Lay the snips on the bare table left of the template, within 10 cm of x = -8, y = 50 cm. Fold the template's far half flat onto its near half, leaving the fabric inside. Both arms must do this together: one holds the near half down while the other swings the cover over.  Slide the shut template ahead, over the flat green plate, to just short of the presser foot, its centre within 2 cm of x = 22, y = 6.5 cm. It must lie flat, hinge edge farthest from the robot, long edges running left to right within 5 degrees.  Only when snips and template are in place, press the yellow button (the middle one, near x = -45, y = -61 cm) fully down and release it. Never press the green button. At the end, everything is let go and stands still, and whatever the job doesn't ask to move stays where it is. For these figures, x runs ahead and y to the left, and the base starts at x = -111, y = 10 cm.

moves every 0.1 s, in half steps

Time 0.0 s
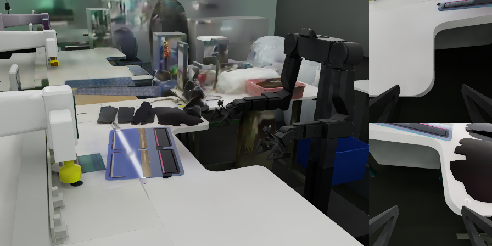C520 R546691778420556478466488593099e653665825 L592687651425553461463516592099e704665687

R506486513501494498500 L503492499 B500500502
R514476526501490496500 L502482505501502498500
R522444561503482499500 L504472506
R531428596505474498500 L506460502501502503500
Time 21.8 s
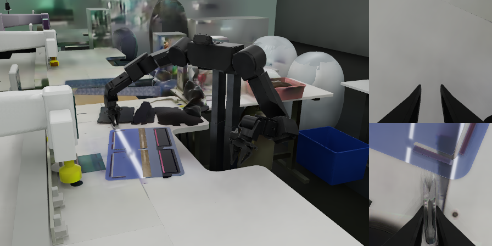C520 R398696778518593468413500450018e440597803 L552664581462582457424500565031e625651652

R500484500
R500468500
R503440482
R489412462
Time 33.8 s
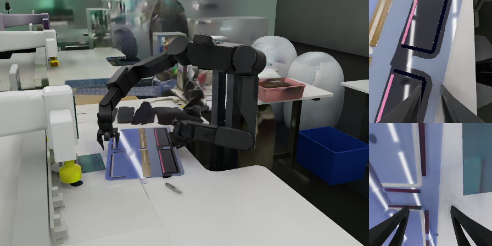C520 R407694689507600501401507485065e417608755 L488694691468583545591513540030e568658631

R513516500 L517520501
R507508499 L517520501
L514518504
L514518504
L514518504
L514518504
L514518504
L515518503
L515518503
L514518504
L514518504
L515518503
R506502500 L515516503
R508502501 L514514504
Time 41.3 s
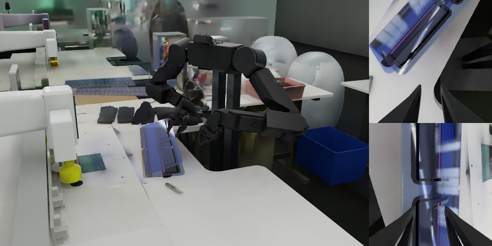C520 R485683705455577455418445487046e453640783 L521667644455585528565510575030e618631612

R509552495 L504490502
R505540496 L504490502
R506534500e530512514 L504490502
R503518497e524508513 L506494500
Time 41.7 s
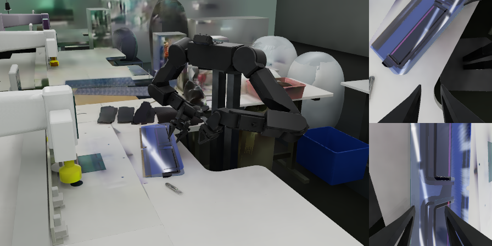C520 R486690706455577455418444487046e456641784 L521666644454584528565511575030e618631612

R500510497 L504498499
R498502488
R497500487
R497500487
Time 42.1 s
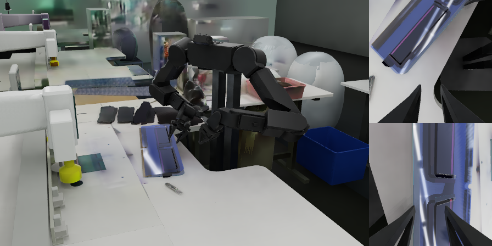C520 R486691706454577455418444487046e458642785 L522666644454584528565511575030e618631612

R498500486
R500500487
R501500492
hold
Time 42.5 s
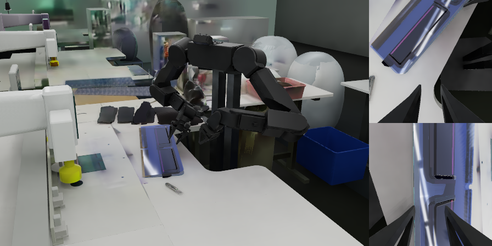C520 R486691706454577455418444488046e459642785 L522666644454584528565511575030e618631612

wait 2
R497496497
R495492497
R489486493
R484484493
R474482488
R466482484498498501500e484486506
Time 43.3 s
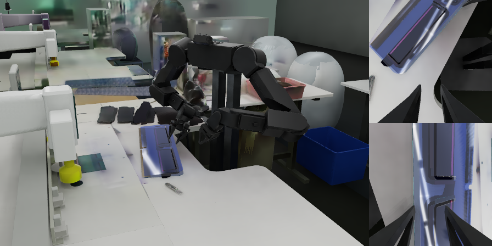C520 R485690704455578456417445487046e458642784 L522666644454584528565511575030e618631612

R457484484e480482507
R451486492
R451492495
R443490488
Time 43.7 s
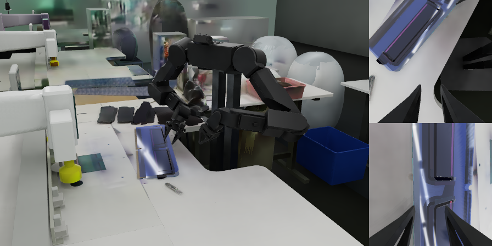C520 R479690701456578456417446487046e455640784 L522666644454584528565511575030e618631612

R439488484498498504500
R443490486
R443488486500496506500
R442490484500496506500
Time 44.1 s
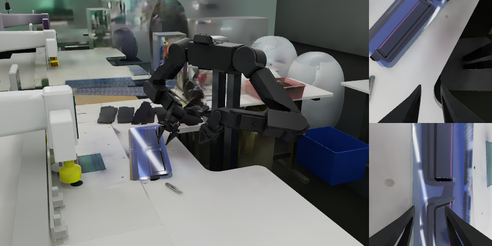C520 R471689698457578454417446486046e449637782 L522666644454584528565511575030e618631612

R441492487500498506500
R440492488501498507500
R441494490502498506500
R438496489502498506500
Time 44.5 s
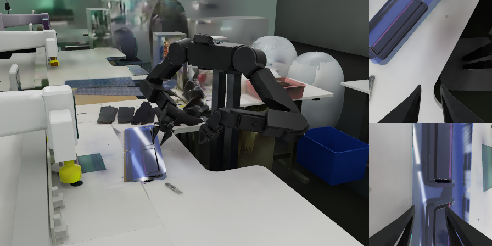C520 R464689694459578453417447484046e444634781 L522666644454584528565511575030e618631612

R436496489501498507500
R434496490501498507500e477474501
R435496492502500506500e479474503
R435496492502502506500
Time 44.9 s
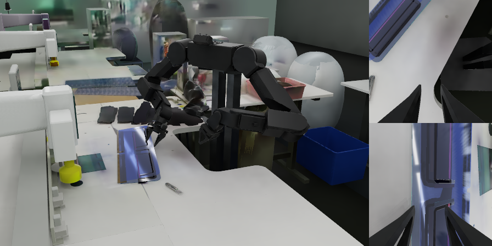C520 R457689691460578451417447483047e441631780 L522666644454584528565511575030e618631612

R437496491502498506500
R434494490504498507500
R433494492504498507500
R434494490501500507500
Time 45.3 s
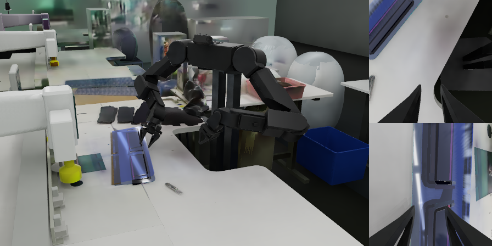C520 R449689687461578450418446481047e437628778 L522666644454584528565511575030e618631612

R433494492501500507500
R434496493502500506500
R435494495504500507500
R436494496502500506500
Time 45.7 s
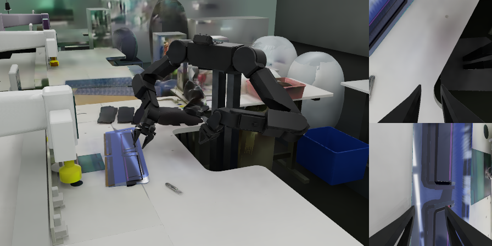C520 R442689684462577449418446479047e434625777 L522666644454584528565511575030e618631612

R445494497502500506500
R449494502504500507500
R459494504
R464494507
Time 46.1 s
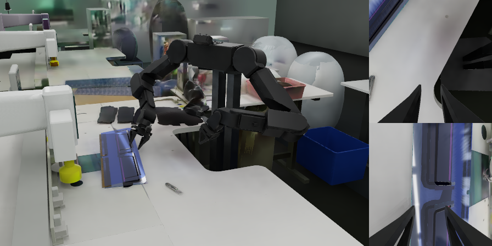C520 R438689682462577449419446478047e433624776 L522666644454584528565511575030e618631612

R471494509
R474494509
R474494509
R474494509
R474494509
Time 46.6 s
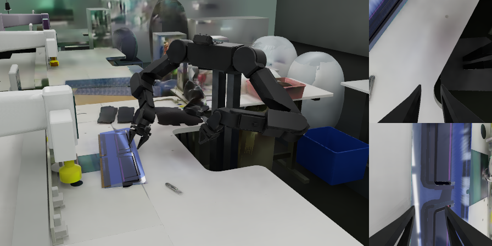C520 R436688682461577449420445478047e432623776 L522666644454584528565511575030e618631612

R480496507
R491500505
hold
hold
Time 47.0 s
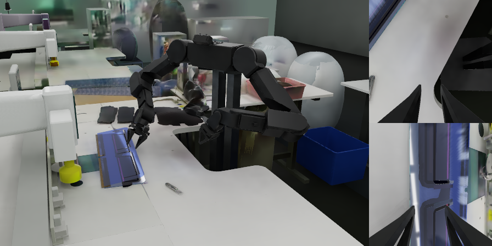C520 R434688683460577450420444478047e432622776 L522666644454584528565511575030e618631612

hold
R498502501
R494502500
R490500495
R485500495
R478498490500498500500
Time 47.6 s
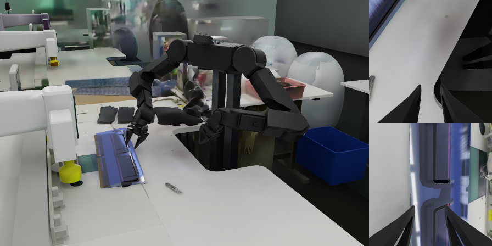C520 R433689683461578450420445477047e431622775 L522666644454584528565511575030e618631612

R474498485
R463496481497498503500
R462498480
R457500484500496503500
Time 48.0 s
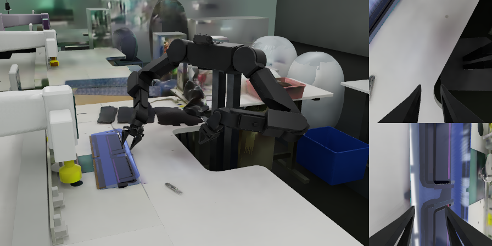C520 R428689680462577449420445476047e430621774 L522666644454584528565511575030e618631612

R455498481
R449496480498498501500
R452496481498496501500
R454498484
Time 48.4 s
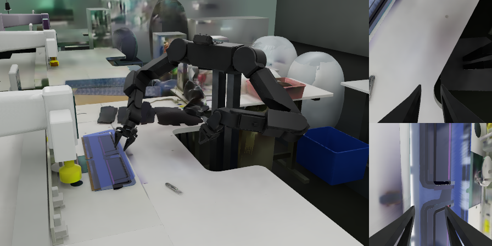C520 R419689676464577448421445472047e427619771 L522666644454584528565511575030e618631612

R457498484501498502500
R467498486
R474496485498498501500
R487500488
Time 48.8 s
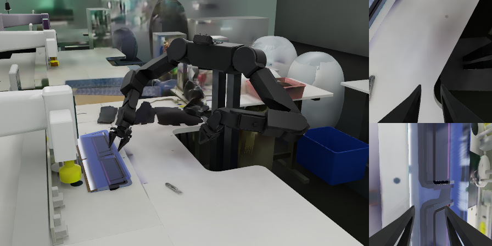C520 R413689675464577448422444471047e426617770 L522666644454584528565511575030e618631612

R491500489
R505504493
R515508495
R528510499
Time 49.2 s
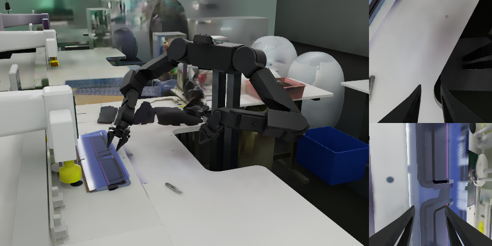C520 R411688674463577448422443472047e426617770 L522666644454584528565511575030e618631612

R542514503
R557506509
R572496510499494496500
R558494503499492496500
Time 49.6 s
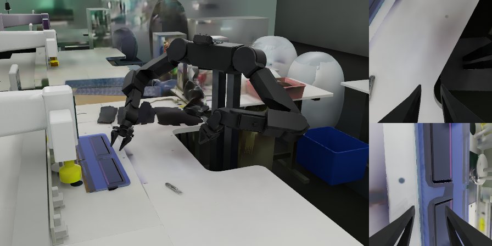C520 R416688676462576448422443473047e427618771 L522666644454584528565511575030e618631612

R537502503500494497500
R523506502
R525508502
R525508502500494497500
R525508502500494497500
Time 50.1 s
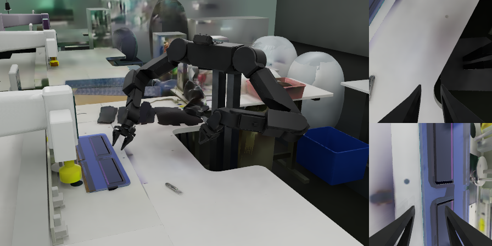C520 R418687676463576447422443473047e427618772 L522666644454584528565511575030e618631612

R517506501
R510504499
R507504499
R507504499
R504502499
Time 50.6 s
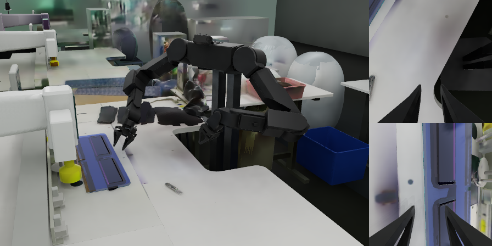C520 R419687676464576447423443472047e427618772 L522666644454584528565511575030e618631612

R504502499
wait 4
R506484508500504500500
R510468518500508500500
R517434541499516498500
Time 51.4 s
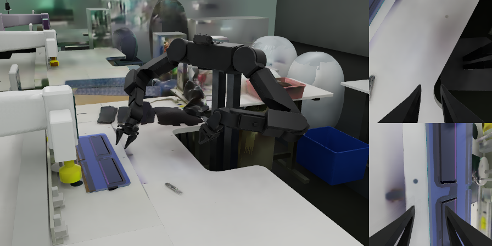C520 R422685679462577449421444475047e427616774 L522666644454584528565511575030e618631612

R512406561499524498500
R519410581496532498500
R524428596493542495500
R532464612494546490492
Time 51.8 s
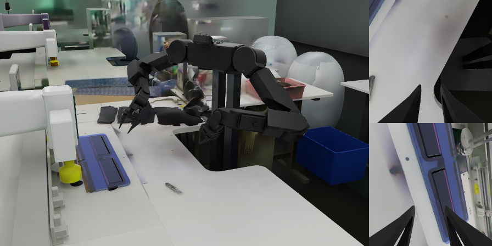C520 R424670697450577460416446501045e429605785 L522666644454584528565511575030e618631612

R525474613495548491492
R519482615497548490491
R518482611495548491495
R515482613496548493492e508452528
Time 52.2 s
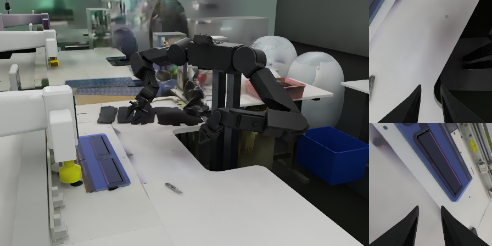C520 R427667721443579476419452535033e431596793 L522666644454584528565511575030e618631612

R520484609495548491495
R518484614497548490493
R514480609495548491495
R513476607495546494493
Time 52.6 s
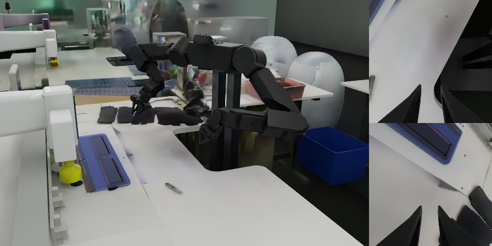C520 R431666746444583496436460566024e432586796 L522666644454584528565511575030e618631612

R515476600495546494500
R511470596495546497493e590448594
R513476617490562495495e659458643
R523478659490576495493e722460671
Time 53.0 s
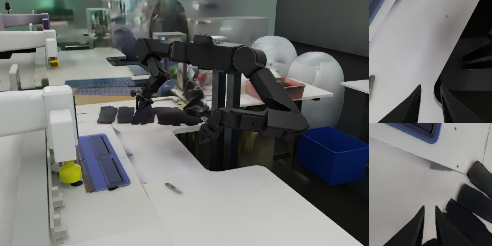C520 R436664759451587504451468581015e443577806 L522666644454584528565511575030e618631612

R521474682496582498500e750454655
R510472673500574506495
R510484638495562507500
R525492631496558501500
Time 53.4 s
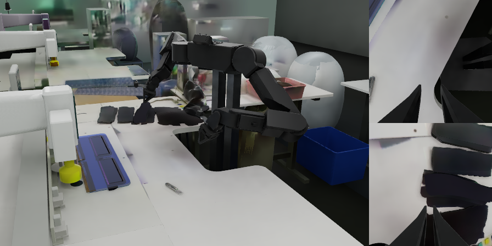C520 R442660788459589521492473596009e486572827 L521666644454584528566511575030e618631611

R530492635496560501500e680514516
R541496639496562501500e677526500
R537496637497564508500
R547502631494562505500
